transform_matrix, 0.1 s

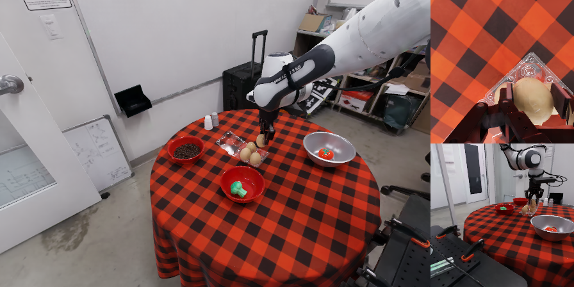R 685 -108 100, 3 1 -100, -80 59 -2, 44. Camera 295 494 651, 59 -51 -63, -67 -74 -4
matrix: -0.593 -0.805 0.028 0.685 -0.805 0.594 0.013 -0.108 -0.027 -0.015 -1.000 0.100; gripper: 0.044

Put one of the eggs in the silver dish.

matrix: -0.594 -0.805 -0.007 0.606 -0.805 0.594 0.000 -0.167 0.004 0.006 -1.000 0.139; gripper: 0.004
